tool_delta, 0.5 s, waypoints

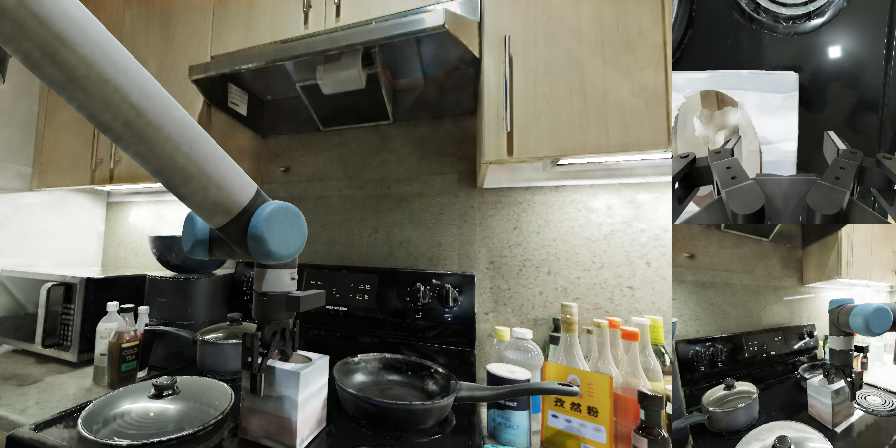R -105 228 585, 0 100 0, -41 0 -91, 69. Camera 320, 0 -8 100, 100 -3 0

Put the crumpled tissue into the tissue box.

R500495504500500500501
